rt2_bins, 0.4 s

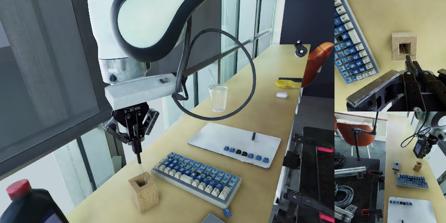R 669 278 178, 0 2 -100, 40 92 2, 8. Camera 352 557 450, 56 -72 -41, -81 -57 -9

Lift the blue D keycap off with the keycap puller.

0 127 128 128 128 128 128 254
